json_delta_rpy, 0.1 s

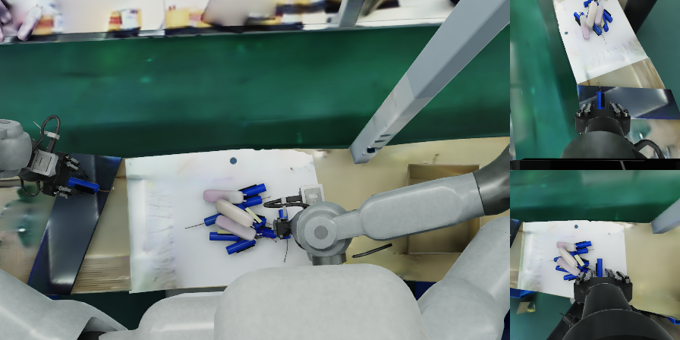R 218 -68 49, 12 17 -98, 12 -98 -15, 39. L 326 380 45, -8 -25 -97, -95 30 0, 35. Camera 113 7 1321, 18 -1 -98, -4 -100 0

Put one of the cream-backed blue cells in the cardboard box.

{"right": {"grip": 0.44}, "left": {"grip": 0.40}}
